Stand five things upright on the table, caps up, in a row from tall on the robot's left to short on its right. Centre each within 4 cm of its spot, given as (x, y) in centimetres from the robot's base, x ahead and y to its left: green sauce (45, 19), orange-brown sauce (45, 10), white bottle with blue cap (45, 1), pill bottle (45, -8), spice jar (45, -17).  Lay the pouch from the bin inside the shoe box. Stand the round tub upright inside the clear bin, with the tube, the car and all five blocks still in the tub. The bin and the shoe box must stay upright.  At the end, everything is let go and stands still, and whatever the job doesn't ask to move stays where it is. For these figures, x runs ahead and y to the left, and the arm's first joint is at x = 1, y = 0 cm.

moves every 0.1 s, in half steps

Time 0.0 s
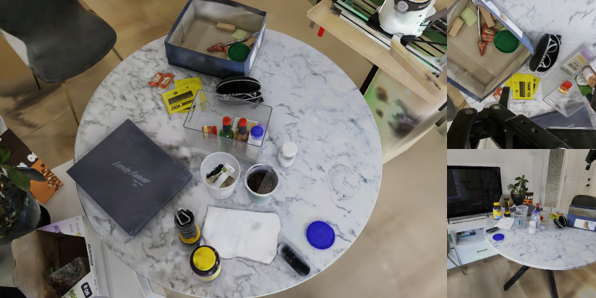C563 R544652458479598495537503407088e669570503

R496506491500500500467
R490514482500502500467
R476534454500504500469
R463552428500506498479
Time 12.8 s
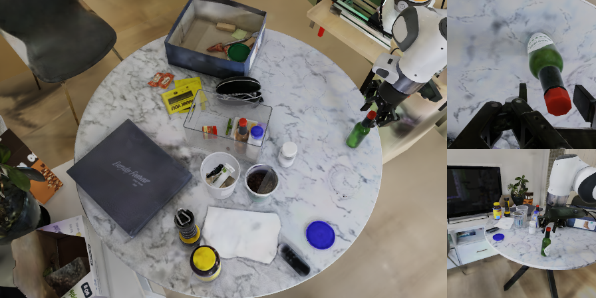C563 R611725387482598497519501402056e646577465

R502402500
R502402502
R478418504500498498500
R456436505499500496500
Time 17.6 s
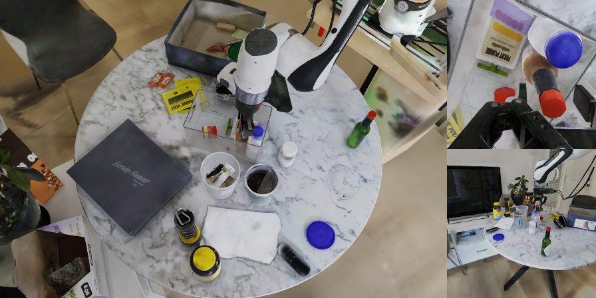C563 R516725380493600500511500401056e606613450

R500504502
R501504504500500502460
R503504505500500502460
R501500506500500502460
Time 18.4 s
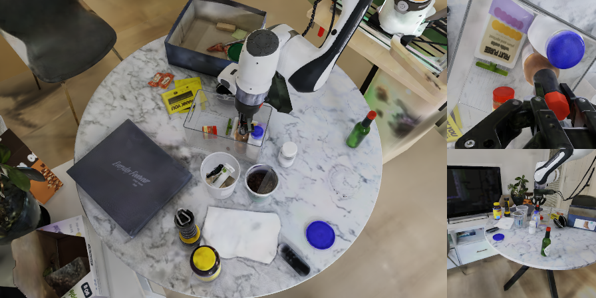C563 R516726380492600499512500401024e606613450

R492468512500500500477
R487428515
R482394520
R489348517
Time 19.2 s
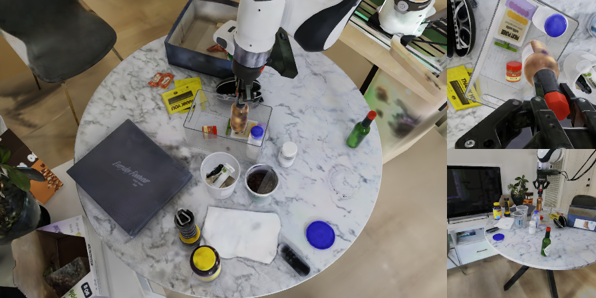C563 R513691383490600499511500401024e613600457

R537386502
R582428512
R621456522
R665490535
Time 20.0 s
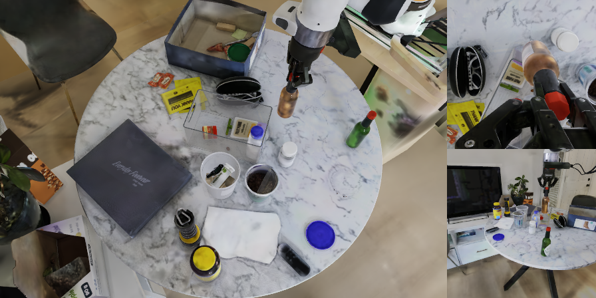C563 R551687390494600500514501401024e635579469

R693552562498506502490
R684558560497506505490
R675562554497504505490
R657570547495504505490
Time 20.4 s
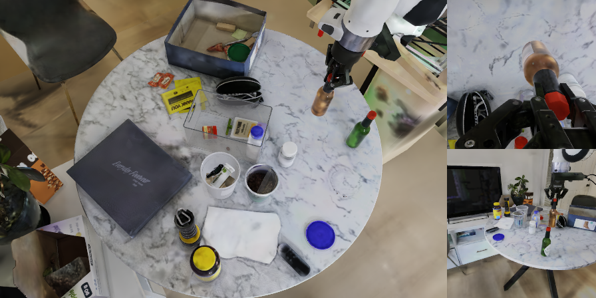C563 R580699399494600501514502401024e647573477

R641578540495504505490
R599580526495506505490
R564582513495506503490
R526570497495506503490
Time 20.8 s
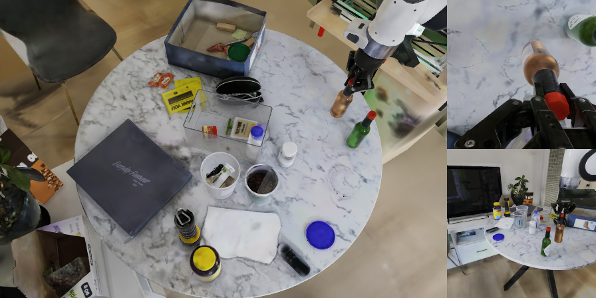C563 R598714406493600501514502401024e650572479

R501562485496506503490
R487550476496506503490
R482542471496504501490
R478530472496504501490
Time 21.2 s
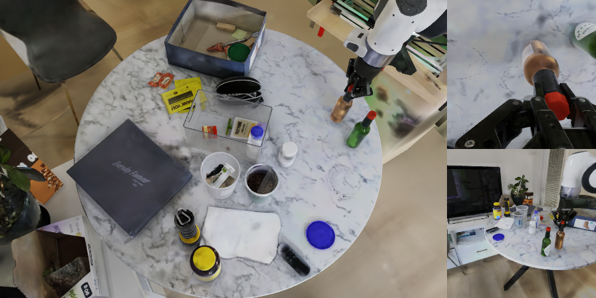C563 R600723407493600501514501401024e646574474

R476522472496506503490
R474512473496506503490
R474508473496506503490
R474502473496506503490
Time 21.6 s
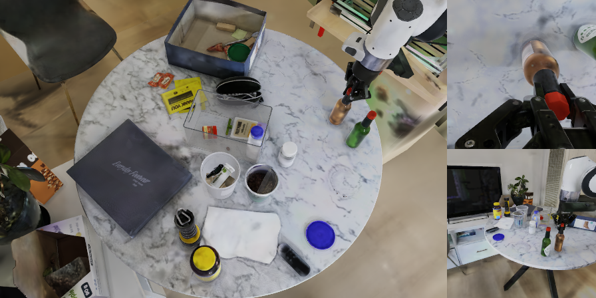C563 R600727407493600500514501401024e644575472

R472500471496506503490
R473498471496506503490
R473496471498506502490
R474496473
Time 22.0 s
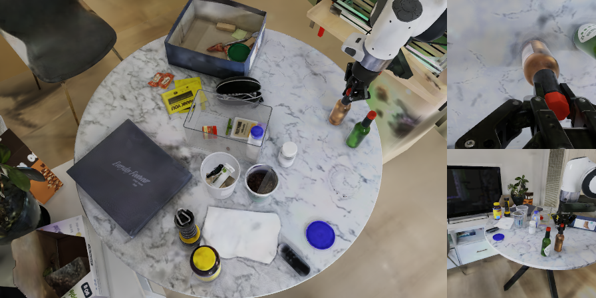C563 R600727407493600500514501401024e643575471

R474496473
R474496473
R474496473
R477496476
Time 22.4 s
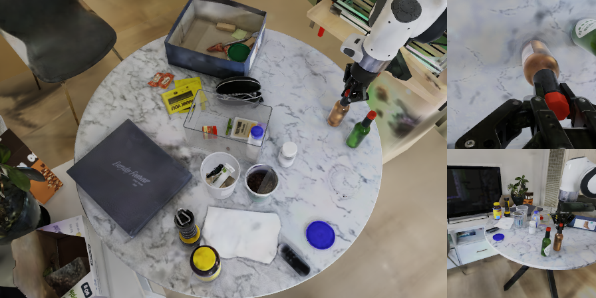C563 R599727406493600500512501401024e643575471

R484498483
R494498491
hold
R505498503
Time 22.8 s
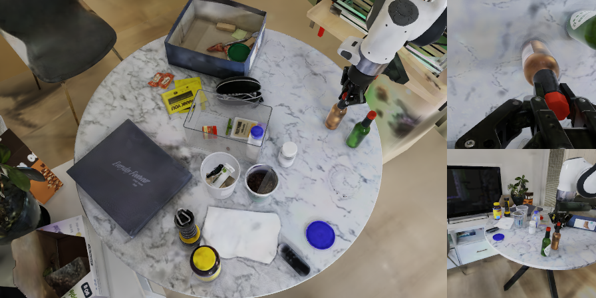C563 R596727403492600499511500401024e641576469

R505496503
R503496504
R501496504
R501496504
R501496504
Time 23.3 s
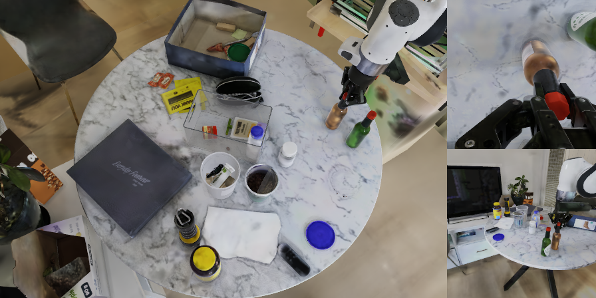C563 R597727403492600500511501401024e642576469

R501496504498498500532
R501496504498498500532
R503496504498498500532
R503498504500498500523
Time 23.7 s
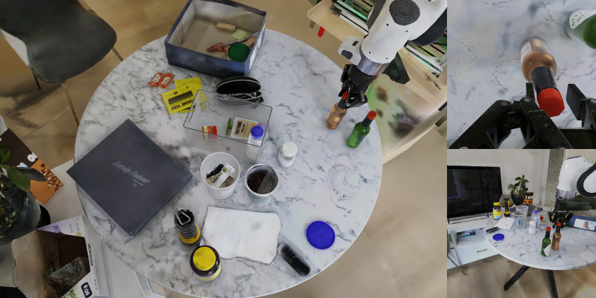C563 R596726403492600499511500401042e642576470

R505490505500498500514
R506482507500498498505
R506452507
R507426505
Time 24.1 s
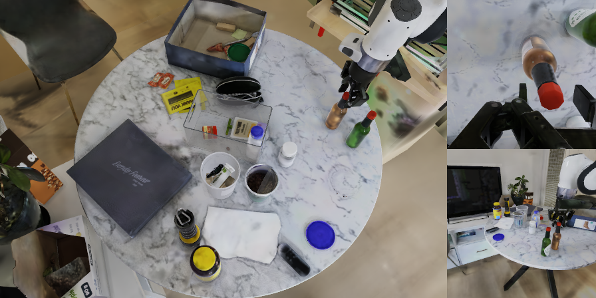C563 R596723403492600499511500401056e644575472

R493414497
R480412490
R439432474499496496500
R402454459501496494500
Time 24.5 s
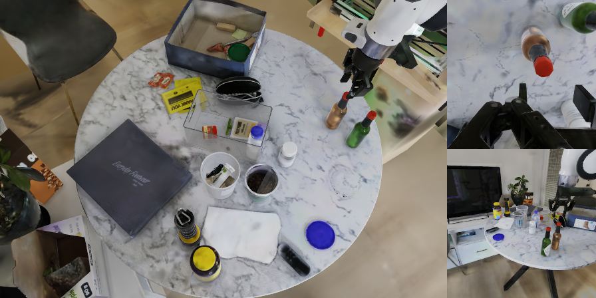C563 R592709402491600499512500401056e649572478

R360484443500494492511
R333510433502494489511
R320538421502494489509
R315558414501494487500
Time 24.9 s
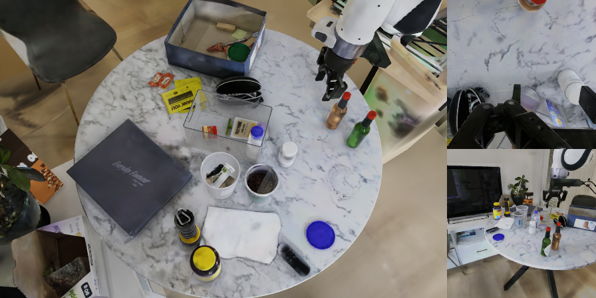C563 R569704396492600499515500401067e641576472

R318570409501494487500
R320576409501492487500
R333574414501494487500
R346572420500494488500
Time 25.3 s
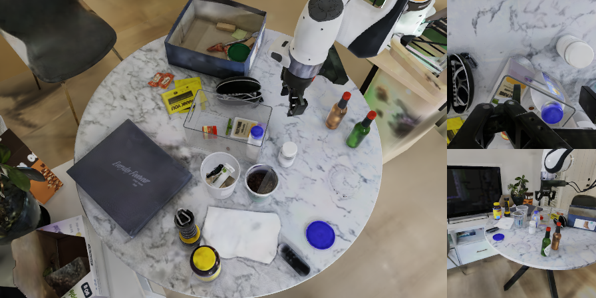C563 R545710387495600501518502402067e624588461

R371568429500494488500
R391562439498496490500
R420556451498496492500
R441548461496498493500
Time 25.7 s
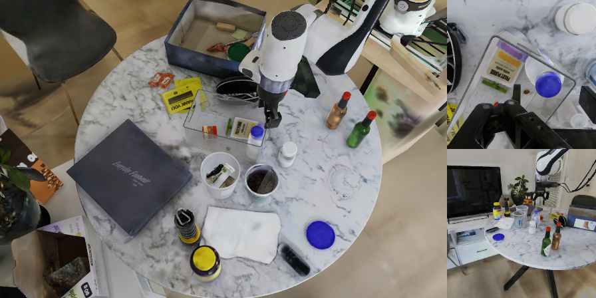C563 R531714381497600502520502402067e614600454

R463542471496498493500
R477536480496500493500
R487532486497500495500
R492532489497500495500
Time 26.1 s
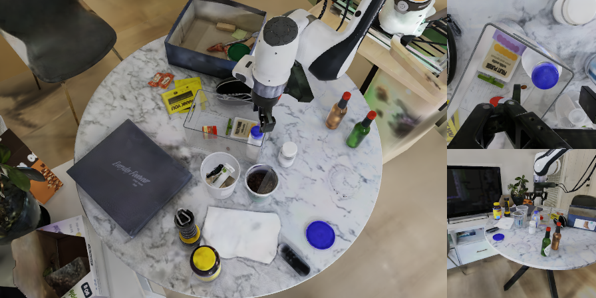C563 R528715379497600502520502402067e612603452

R494532491497500495500
R494532493497500495500
R494530493497500495500
R493522495
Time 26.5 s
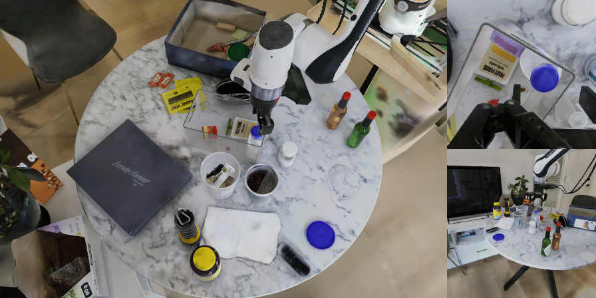C563 R528718378499600501520501402067e611606452

R495510495
R499500496
R504494497
R504494499
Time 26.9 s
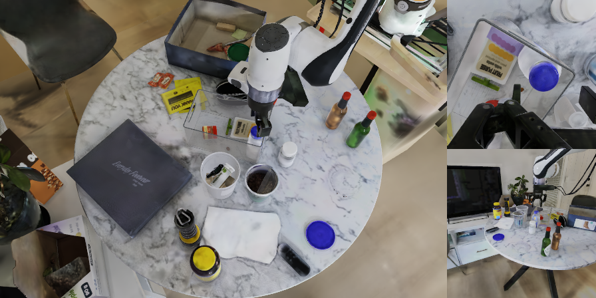C563 R527719377500600500520500402067e610607451

R504496501
R505496503
R503496505
R503496505
R503496505
R503496504
R505498503
R505498503
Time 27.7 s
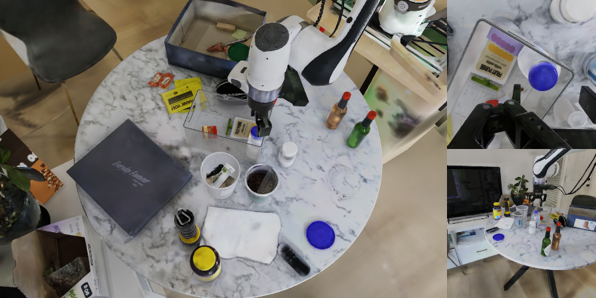C563 R527719377500600500520500402067e610607451

R505500503
R505500503
R505500503
R503500504
hold
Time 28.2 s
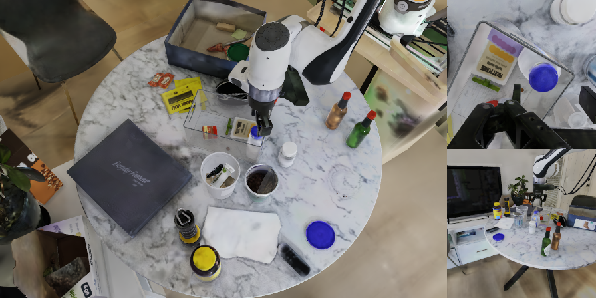C563 R527719377500600500520500402067e610607452

hold
hold
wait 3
R497510496
R495520495
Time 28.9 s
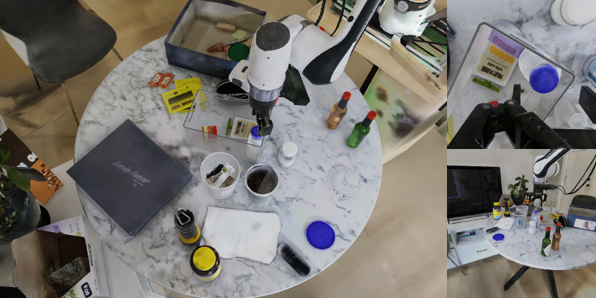C563 R528719378500600500520500402067e610606452

R495540495
R492560493
R492568493
R492568493
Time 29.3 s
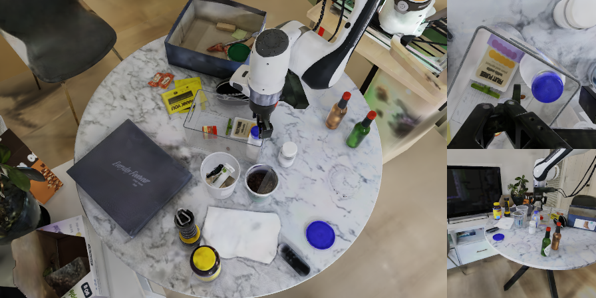C563 R529725378501600501520500402067e609608451

R492554493
R491538494
R490524492
R488514492
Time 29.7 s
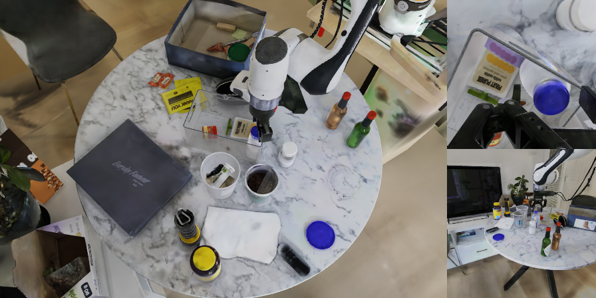C563 R529729379501600500520500402067e608611450

R488510492
R488510492
R488510492
R488510492
R491510494
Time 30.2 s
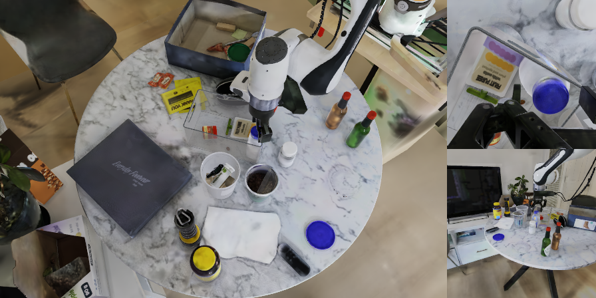C563 R529729378501600500520500402067e608611450

R491510496
R493506495500500502460
R493502495500500502460
R495500495502500502460
